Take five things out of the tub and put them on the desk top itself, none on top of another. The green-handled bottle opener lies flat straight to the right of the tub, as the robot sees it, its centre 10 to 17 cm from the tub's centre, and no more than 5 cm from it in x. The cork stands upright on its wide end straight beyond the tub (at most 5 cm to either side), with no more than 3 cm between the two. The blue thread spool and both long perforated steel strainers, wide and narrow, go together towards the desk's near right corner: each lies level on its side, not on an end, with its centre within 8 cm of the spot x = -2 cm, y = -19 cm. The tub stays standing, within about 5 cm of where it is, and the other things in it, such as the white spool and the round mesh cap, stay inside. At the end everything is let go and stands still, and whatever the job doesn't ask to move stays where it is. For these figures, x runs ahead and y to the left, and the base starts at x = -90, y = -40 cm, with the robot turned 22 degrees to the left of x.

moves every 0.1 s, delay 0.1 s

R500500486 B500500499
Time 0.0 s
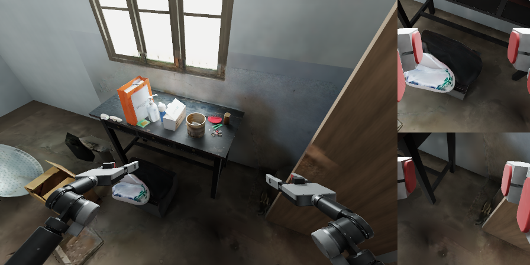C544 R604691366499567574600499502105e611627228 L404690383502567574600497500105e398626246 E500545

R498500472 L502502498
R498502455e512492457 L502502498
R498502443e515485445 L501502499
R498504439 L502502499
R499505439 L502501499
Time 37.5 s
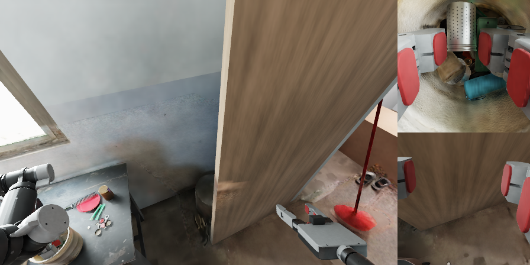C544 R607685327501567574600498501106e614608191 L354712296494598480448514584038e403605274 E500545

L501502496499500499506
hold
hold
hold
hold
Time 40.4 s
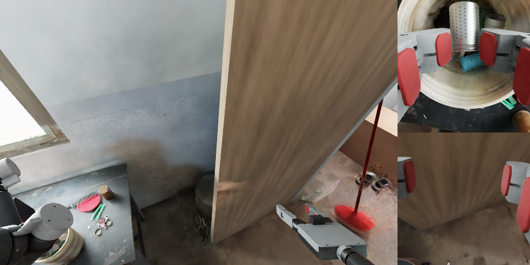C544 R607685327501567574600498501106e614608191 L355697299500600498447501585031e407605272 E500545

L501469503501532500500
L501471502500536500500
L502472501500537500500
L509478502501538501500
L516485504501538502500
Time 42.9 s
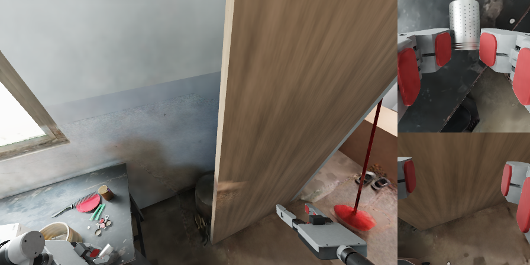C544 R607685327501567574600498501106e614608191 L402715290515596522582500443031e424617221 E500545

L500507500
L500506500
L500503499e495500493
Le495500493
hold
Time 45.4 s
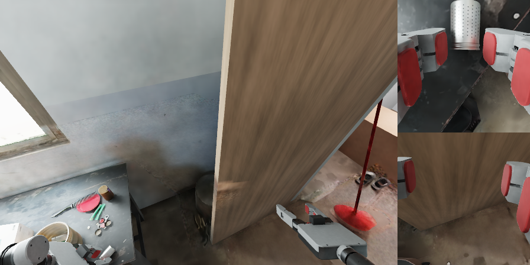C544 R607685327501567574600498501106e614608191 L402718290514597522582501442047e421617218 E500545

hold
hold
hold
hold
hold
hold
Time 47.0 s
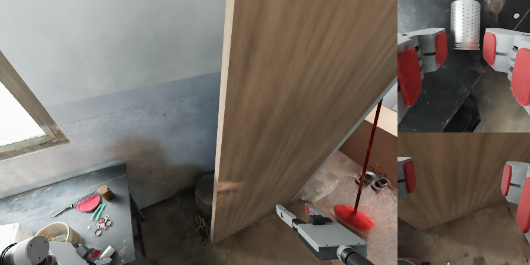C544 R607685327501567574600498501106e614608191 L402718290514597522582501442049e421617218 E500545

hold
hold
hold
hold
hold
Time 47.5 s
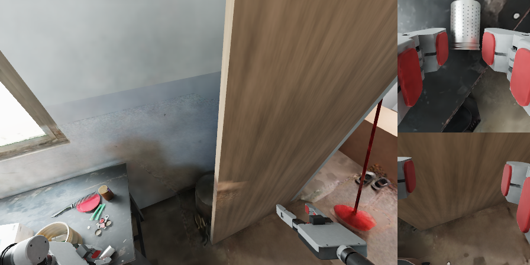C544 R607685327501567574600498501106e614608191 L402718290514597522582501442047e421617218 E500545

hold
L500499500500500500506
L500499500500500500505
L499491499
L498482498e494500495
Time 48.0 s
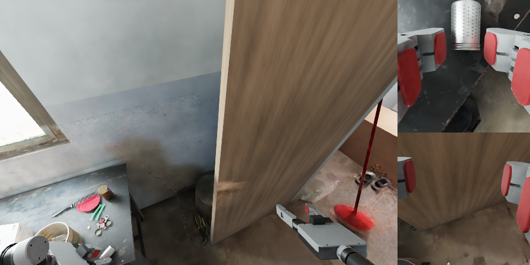C544 R607685327501567574600498501106e614608191 L401718290514597522582501442051e421617218 E500545

L498479500e492501495
L498479500
L495477505
L493476509500501500500
L488469520500503500500
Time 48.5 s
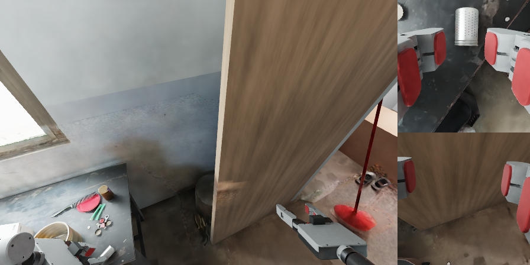C544 R607685327501567574600498501106e614608191 L400706290515597521581500442052e417618221 E500545

L484464528501504500500
L481461533501504501500
L481460533501504501500
L469468523501504501507e474493545
L458475513500504501506e470490536
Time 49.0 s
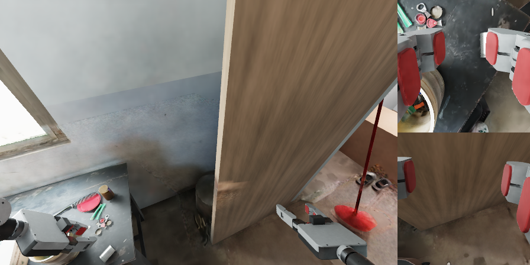C544 R607685327501567574600498501106e614608191 L391688303516597520576501435057e403619240 E500545

L453486502500503501510
L449493493500503501511
L450496489499503500510
L451496490500503501511
L462497492500502501506
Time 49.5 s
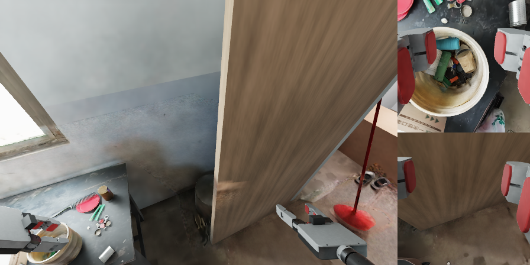C544 R607685327501567574600498501106e614608191 L366682302517597518571501430076e385614248 E500545

L472498494
L486499497
L497499499
hold
hold
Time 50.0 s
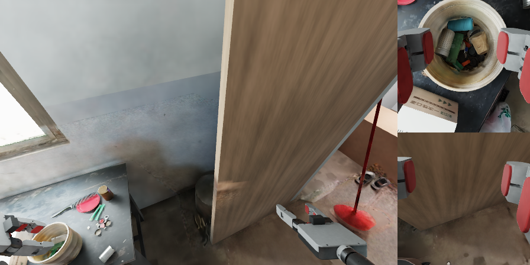C544 R607685327501567574600498501106e614608191 L356682300516597517571501429081e378611247 E500545

hold
hold
hold
hold
hold
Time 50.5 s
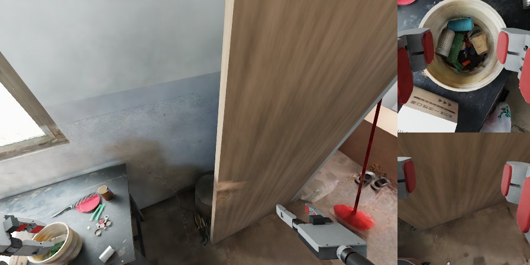C544 R607685327501567574600498501106e614608191 L356682300516597517571501429081e378611247 E500545

hold
hold
hold
hold
hold
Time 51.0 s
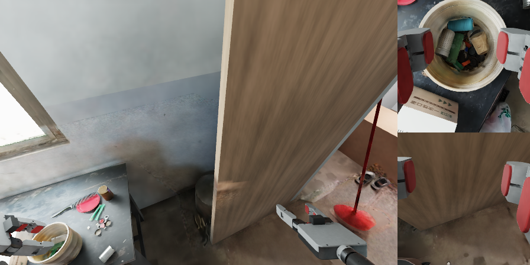C544 R607685327501567574600498501106e614608191 L356682300516597517571501429081e378611247 E500545

hold
hold
hold
hold
hold
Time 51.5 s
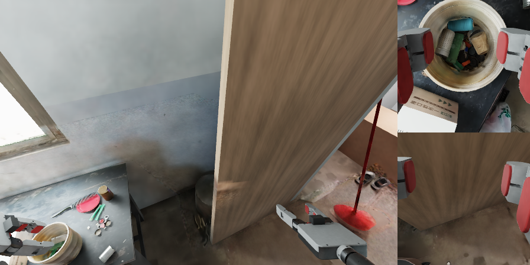C544 R607685327501567574600498501106e614608191 L356682300516597517571501429081e378611247 E500545

hold
hold
hold
hold
hold
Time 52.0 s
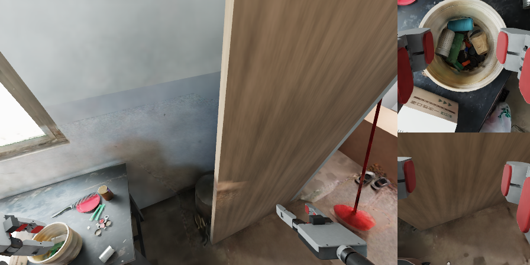C544 R607685327501567574600498501106e614608191 L356682300516597517571501429081e378611248 E500545

hold
L510500492496491495493
L521501485492481490494
L530503481489473485490
L535505478487467482491
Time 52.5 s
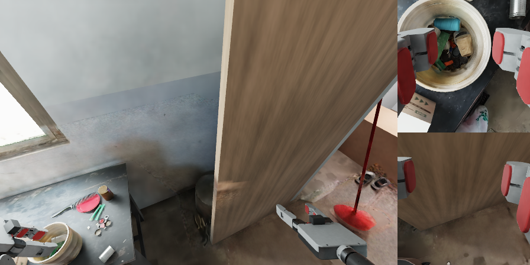C544 R607685327501567574600498501106e614608191 L363682295524596513583487445066e380611250 E500545

L523517485491479488500
L511528493497493495500
L505533496
L502534497
L502528497
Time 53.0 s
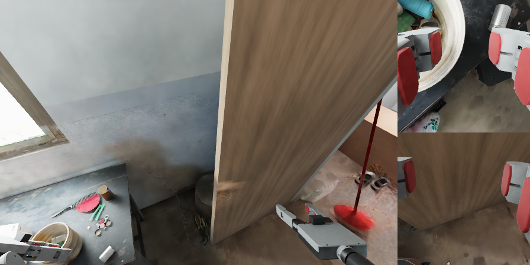C544 R607685327501567574600498501106e614608191 L371694290535593511591470471062e384613249 E500545

L502524498
L502520497
L502518497
L501513498
L501509499
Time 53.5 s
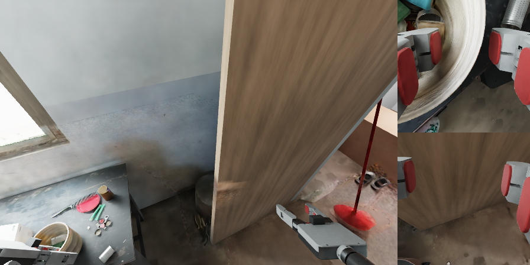C544 R607685327501567574600498501106e614608191 L372706289535593511591469471063e385614246 E500545

L498506499500505500500
L495504498500510500500
L492503497499514500500
L491502498499517500500
L490501500500517500500
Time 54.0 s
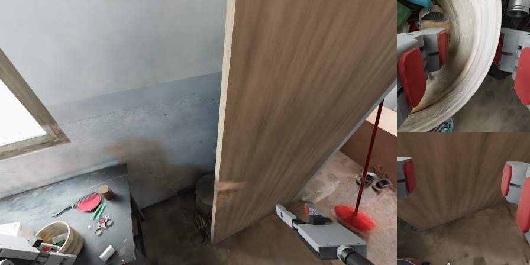C544 R607685327501567574600498501106e614608191 L369709289536593505584470455059e380612248 E500545

L490500500500517501500
L491499500500518501510
L492499500500519500509
L492499501500519500514
L493500502499518500513
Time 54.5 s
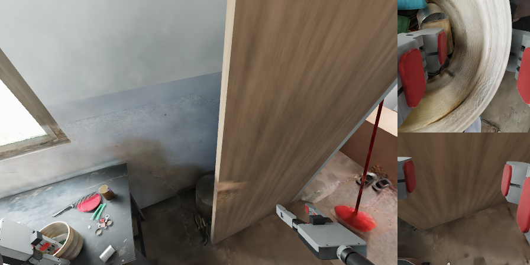C544 R607685327501567574600498501106e614608191 L365709288536593492563470429066e371605255 E500545

L495495501499512500510
L497489501500506501509
L499482501501503500505
L500475501
L499469501
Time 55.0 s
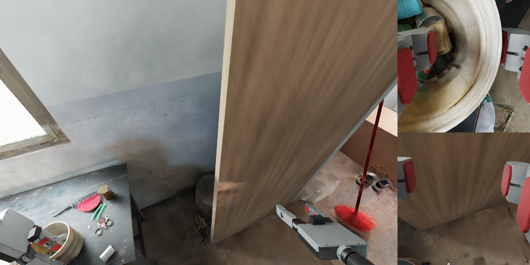C544 R607685327501567574600498501106e614608191 L363703288533593486550470419079e368602259 E500545

L499464501
L499463501
L499462502
L491473514509500505500
L483486527519499510500
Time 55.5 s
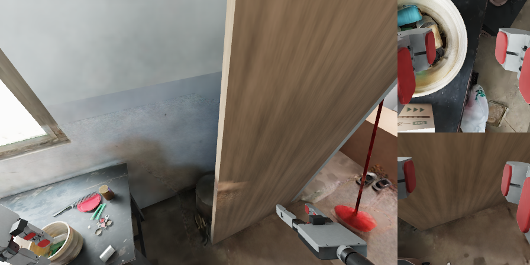C544 R607685327501567574600498501106e614608191 L362684290532594488551473418080e368601258 E500545

L483494524519500510500
L486499518516500508500
L493500509508499504500
hold
hold
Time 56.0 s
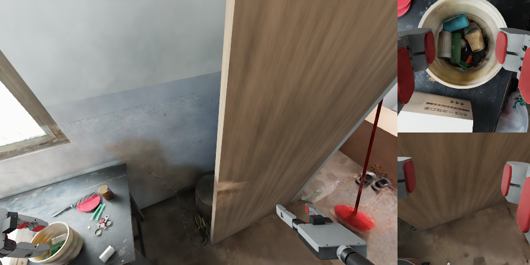C544 R607685327501567574600498501106e614608191 L356681299519597513554501416080e374609249 E500545

hold
hold
hold
hold
hold
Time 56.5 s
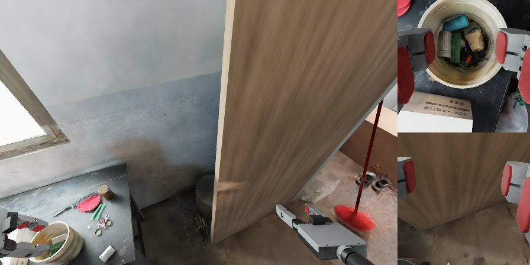C544 R607685327501567574600498501106e614608191 L356681299519597513554501416080e374609249 E500545

hold
hold
hold
hold
hold
